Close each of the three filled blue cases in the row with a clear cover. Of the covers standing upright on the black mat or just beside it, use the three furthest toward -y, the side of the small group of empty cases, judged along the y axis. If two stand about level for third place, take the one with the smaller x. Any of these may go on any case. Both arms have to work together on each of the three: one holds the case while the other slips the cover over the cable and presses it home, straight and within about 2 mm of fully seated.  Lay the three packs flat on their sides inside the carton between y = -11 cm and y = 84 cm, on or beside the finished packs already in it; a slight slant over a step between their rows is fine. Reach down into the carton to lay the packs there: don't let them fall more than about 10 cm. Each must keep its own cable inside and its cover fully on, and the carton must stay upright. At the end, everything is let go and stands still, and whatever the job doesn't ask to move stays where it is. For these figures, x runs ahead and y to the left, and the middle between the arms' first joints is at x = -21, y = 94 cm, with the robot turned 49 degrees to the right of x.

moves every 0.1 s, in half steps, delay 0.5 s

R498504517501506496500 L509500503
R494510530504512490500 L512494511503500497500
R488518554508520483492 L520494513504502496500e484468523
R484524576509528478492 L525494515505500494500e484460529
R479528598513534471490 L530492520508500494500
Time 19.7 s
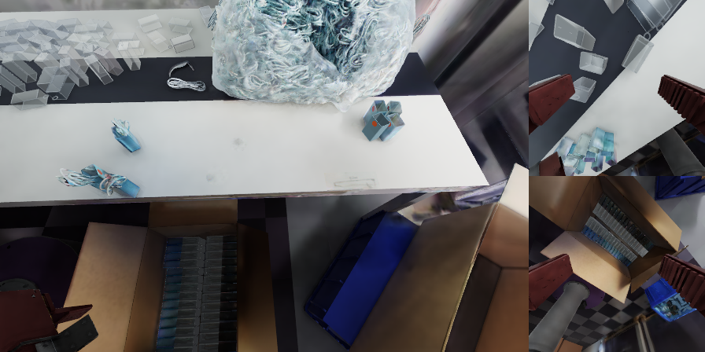C565 R441595228499600500567501426093e455528140 L306591377505600501569498427092e235574380

R475532614516540466492e509534643 L538492521508502494500
R468534610518534460491e495532652 L548492525508504491500
R468530604522526453492 L555492526507504490500e516480512
R462530579525512450494 L559492528510504490500e519482512
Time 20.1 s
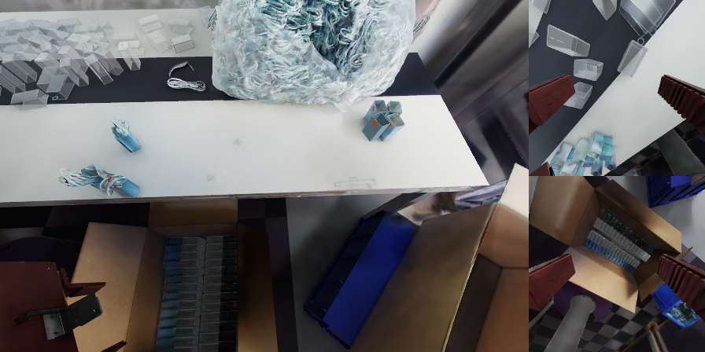C565 R441597238510599504555498417087e456531149 L311592377507600502567497426092e235572382

R457528555524500445500 L565490530511506488500
R457524528522488444500 L566490529508506488500
R456520509521478446500e463520578 L565492530510504490500
R462518500520470450500e471508563 L566490529511504488495
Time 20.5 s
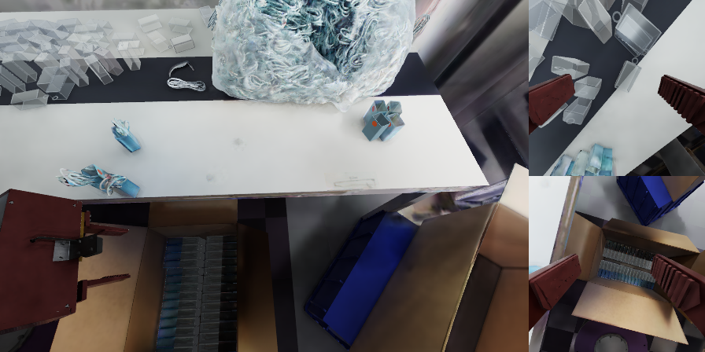C565 R438602259536593509531498405074e457538174 L318591380511599506565498424092e237570384

R462518500517462453500 L566490529511506488495
R465520503514456461500 L565490530511506488500
R466522507510448471500 L565490530508504488500
R476520511507442484500 L562490528508504488500
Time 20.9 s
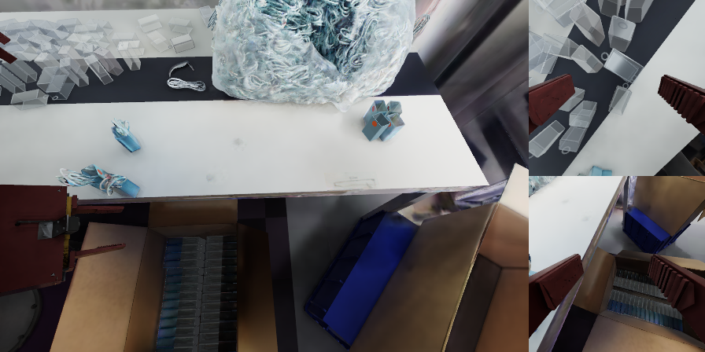C565 R429608272573563527530505405069e448549201 L334591386520597512560497420092e243567385

R482520516501438493500 L557490526510504490500
R489516517497438497500e539398485 L549492524508504491500
R489514517496440502500e535386486 L542490523507502493500
R491498519496448502500 L533490520505502494500
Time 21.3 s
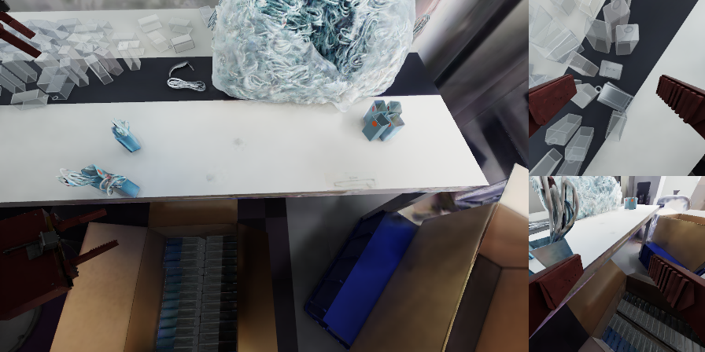C565 R421611273577535552555503417069e443551210 L347591391528594517556498417088e248566385

R491488519494456500500 L527490517505502494500
R492476514497478500500 L522492515
R495468511 L516492512503500497500
R494484503 L507492510
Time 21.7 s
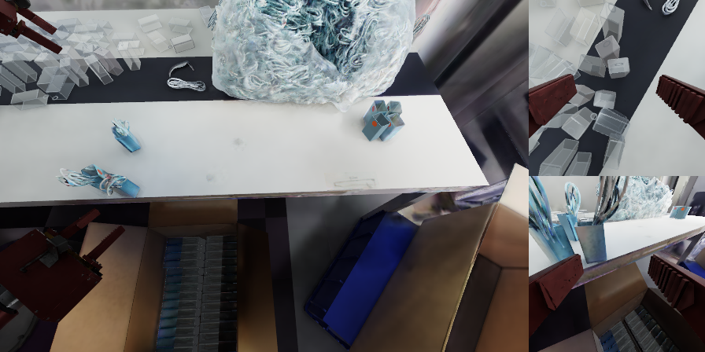C565 R417615278548528583587500450069e450536207 L360590395536591521552499415088e253565385

L499492507
R501504496 L499492507
R501504496 L499492507
R500504494 L497492506
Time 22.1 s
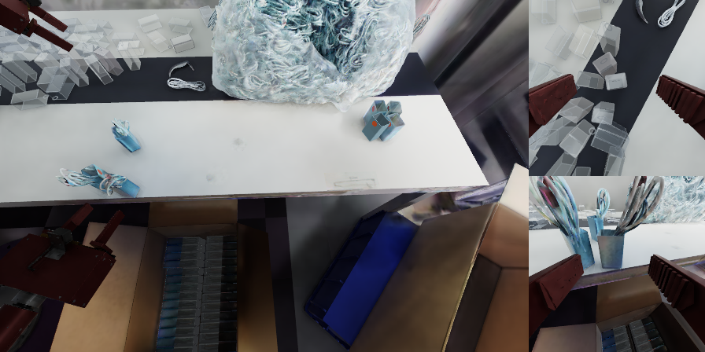C565 R415611283520530593598499479069e454516205 L367590398539589523551500414088e256565384

R498502496 L497492506
L499496504
L500496503
hold
hold
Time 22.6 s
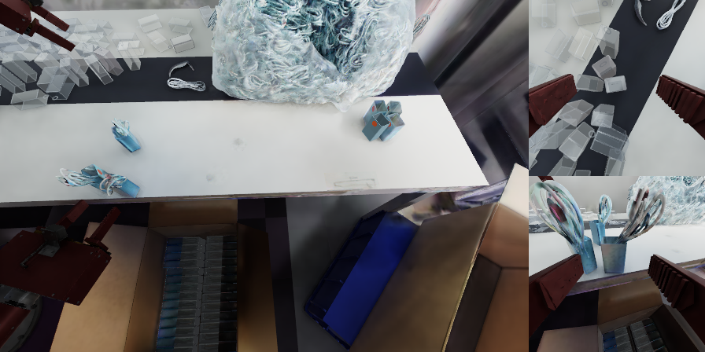C565 R414609284520530593598500479069e453514206 L368590398540589523550500413088e257565384

hold
hold
L497510500500494497489
L497520500500490497489
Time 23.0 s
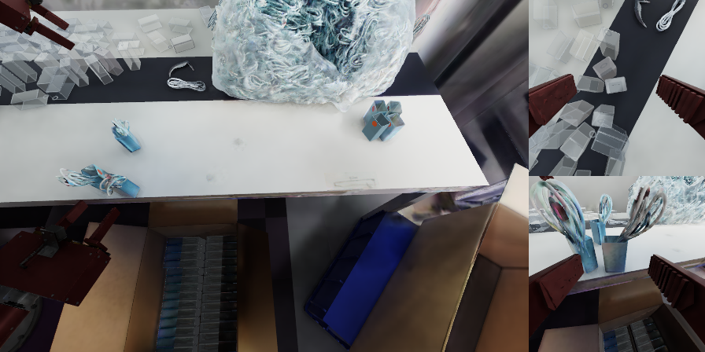C565 R414609284520530593598500479069e453514206 L368589398540588524550500413088e257564384

L494532500501486499483
L493538499503480497485
L494534497503484497488
L496526499501488499491
L499512499
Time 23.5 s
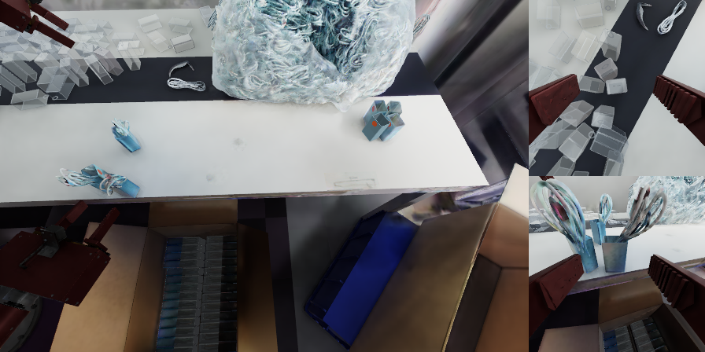C565 R413609284520530593598500479069e453514206 L368590399541588525553500415080e256565384

hold
hold
hold
R503508514500500500492 L506512503
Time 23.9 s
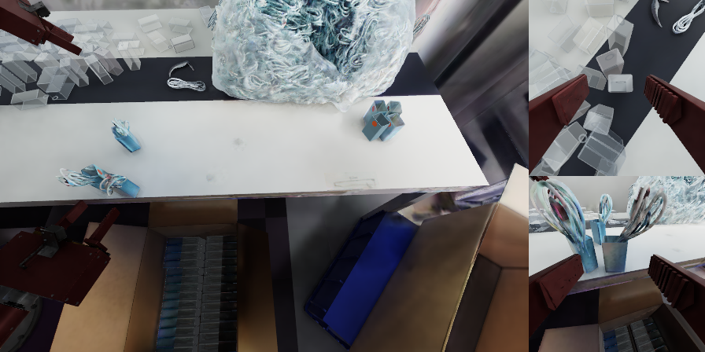C565 R413609284520530593598500479069e453514206 L366597399539587532563500423059e254569382

R505516530500502500492 L511526502500502500500
R507520542501504499489 L513536501500502500494
R507524548500502500491 L511542502500502500494
R507520545 L504540501
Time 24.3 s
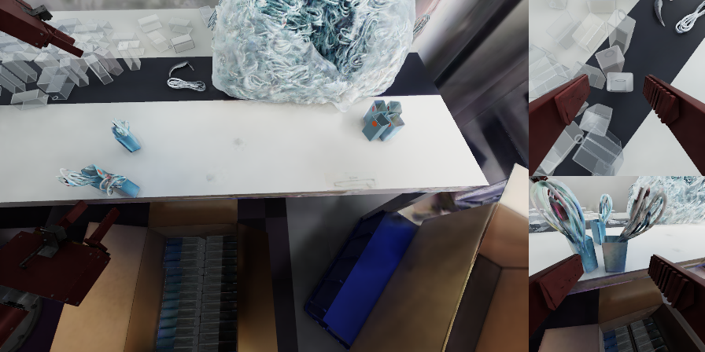C565 R413609284520530593598500479069e453514206 L366598399538587532565500424058e255570381

R509514544 L500538500
R508512538 L500534500
R507512534 L500530500
R503506520 L500516500
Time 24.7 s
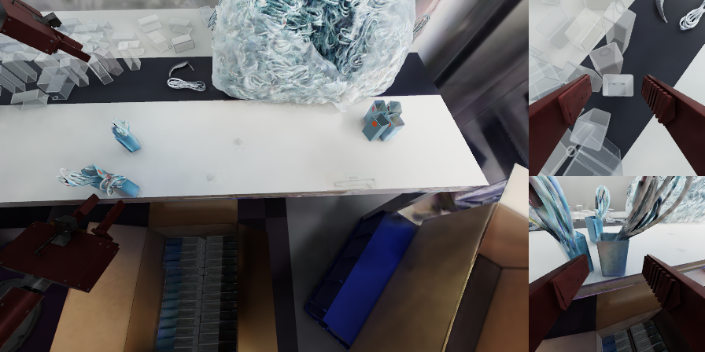C565 R415613290522530593597500477055e452517209 L369604399539586532564500423053e254572380

L500504500
hold
hold
R500500500500502500460 L500500500500500500460
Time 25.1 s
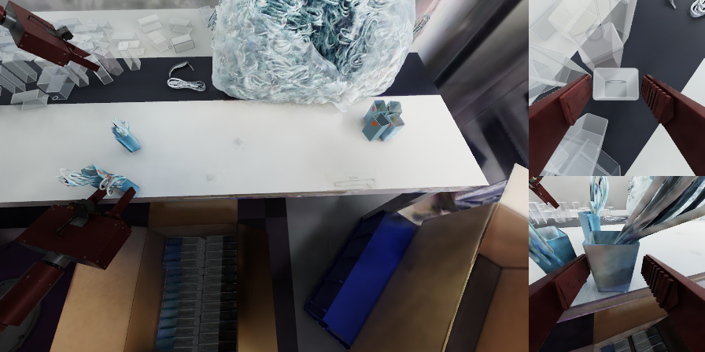C565 R417616299522530593597500477054e450518212 L369611399539586532563500423053e253574378

R500500500500500500460 L500500500500500500460
R499500499500500500460 L500500500500500500460
R501500499500500500460 L500500500500500500460
R500500500500500500460 L500500500500500500460
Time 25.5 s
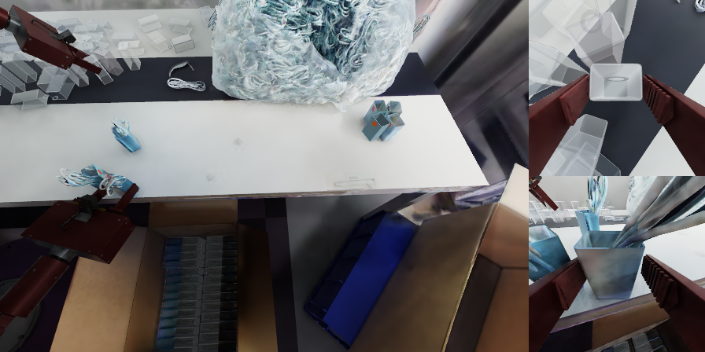C565 R417617300522530593597500477054e450518213 L369613399539587532563500423053e253575378

R500488500 L500484500
R500478500 L500468500
R500460500501496499490 L501442501
R500446500500492500490 L500422500
